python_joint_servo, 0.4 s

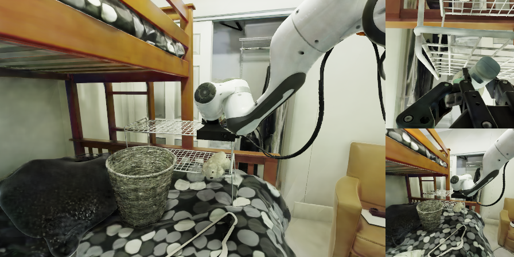R joints 43 18 -38 -108 -70 140 107, 736 -17 378, 59 -65 -48, 74 68 -1, 25. Camera 66 525 547, 84 -50 -20, -51 -86 1
arm.servo_j([0.754, 0.319, -0.662, -1.880, -1.226, 2.436, 1.873])
arm.gripper.move(0.025)

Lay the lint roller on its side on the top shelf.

arm.servo_j([0.755, 0.299, -0.661, -1.895, -1.230, 2.438, 1.872])
arm.gripper.move(0.000)
